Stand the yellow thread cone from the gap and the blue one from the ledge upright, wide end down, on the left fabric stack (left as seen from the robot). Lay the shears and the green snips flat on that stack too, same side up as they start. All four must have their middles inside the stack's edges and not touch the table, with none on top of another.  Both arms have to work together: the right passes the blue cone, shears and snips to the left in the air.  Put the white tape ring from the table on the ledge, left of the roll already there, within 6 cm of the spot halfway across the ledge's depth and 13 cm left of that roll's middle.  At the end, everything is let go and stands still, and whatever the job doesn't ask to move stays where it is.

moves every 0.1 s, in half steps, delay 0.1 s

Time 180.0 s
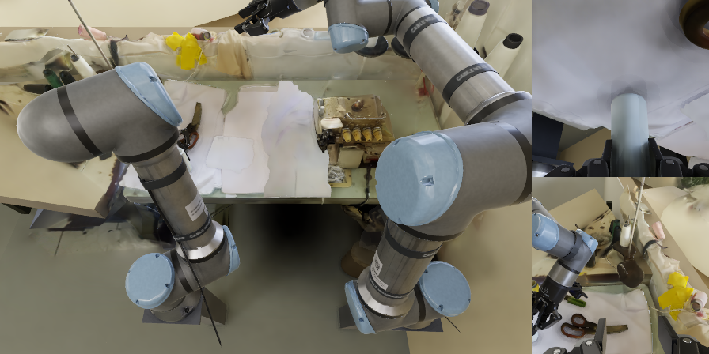C561 R479627432420556523518485597049 L428721383544571445578501563033

L499506490
L500504494
L500502496
hold
hold
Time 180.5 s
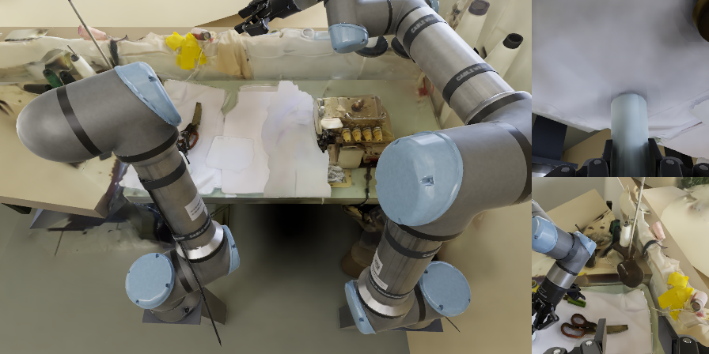C561 R479627432420556523518485597049 L428722381543571444579501562033

hold
L500498502500498500524
L500498502500498500524
L500496504500498500524
L500496504500500500524
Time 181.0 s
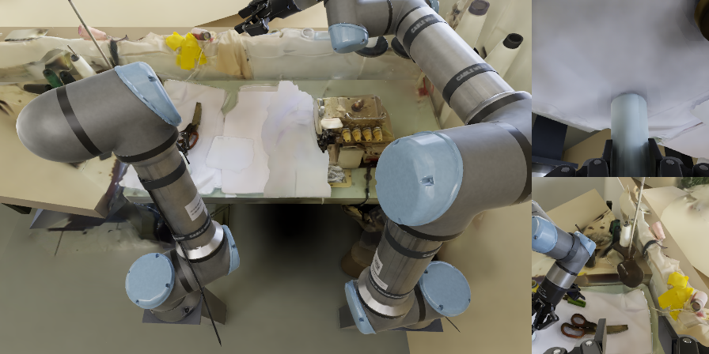C561 R479627432420556523518485597049 L428722381543570444579501562035

L500494504500500500520
L498494504
L498496502
hold
hold
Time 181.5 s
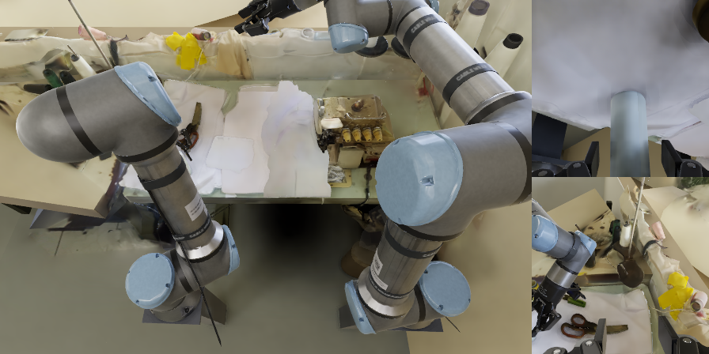C561 R479627432420556523518485597049 L427722382544570444578501562057

hold
L487476517
L463424550
L442370577
L437354581
L451382561
L468422538
L483458519
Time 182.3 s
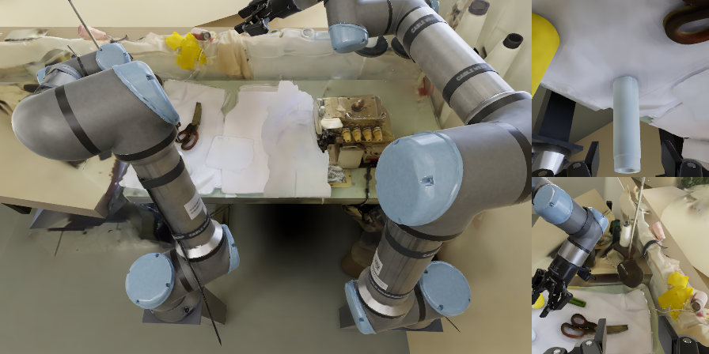C561 R479627432420556523518485597049 L420706391543571444578501562057

L491480510
L496492504
hold
hold
hold
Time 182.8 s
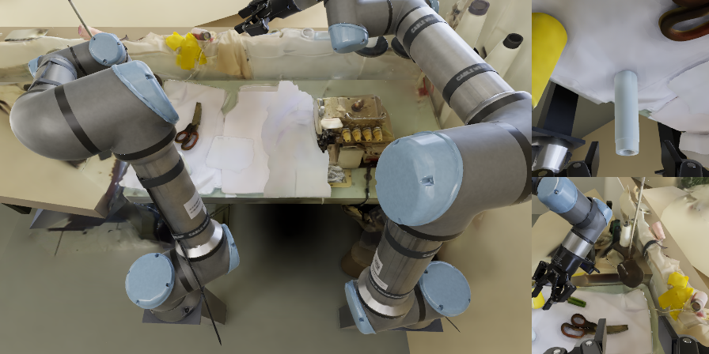C561 R479627432420556523518485597049 L419702393543571444578501562057

hold
hold
hold
hold
hold
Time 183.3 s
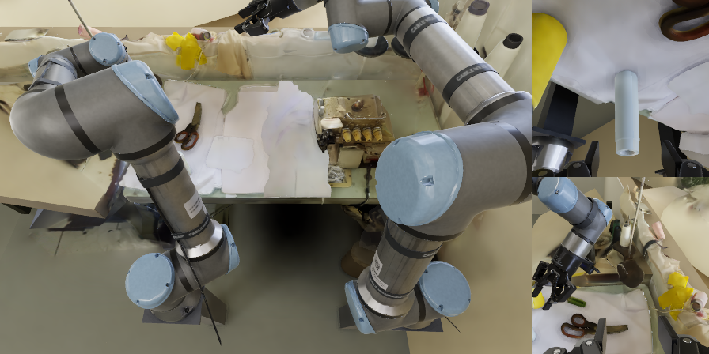C561 R479627432420556523518485597049 L419702393544570444578501562057

hold
hold
hold
hold
hold
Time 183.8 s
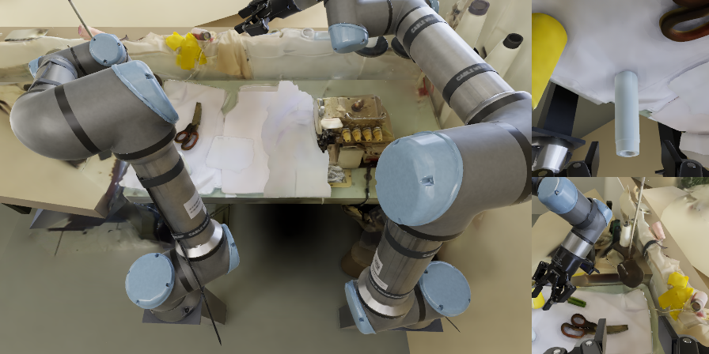C561 R479627432420556523518485597049 L419702393544570444579501562057

hold
hold
hold
hold
hold
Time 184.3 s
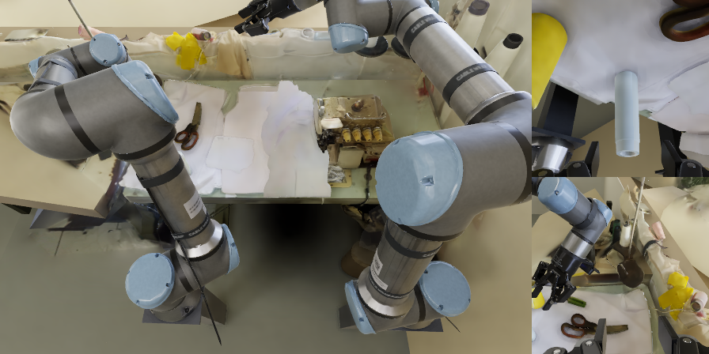C561 R479627432420556523518485597049 L419702393544570444579501562057

done
